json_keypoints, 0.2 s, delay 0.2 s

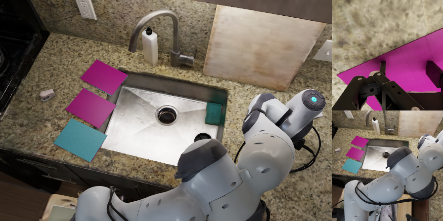R 503 -571 11, 21 -9 -97, 44 90 1, 60. Camera -3 -165 1023, 46 5 -89, 12 -99 0
{"arm": {"points": [477.9, -560.4, 127.7, 485.4, -606.7, 10.3, 520.2, -534.9, 11.3]}}

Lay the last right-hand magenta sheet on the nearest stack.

{"arm": {"points": [475.9, -482.2, 118.1, 473.6, -525.5, -0.7, 508.4, -454.0, -0.7]}}
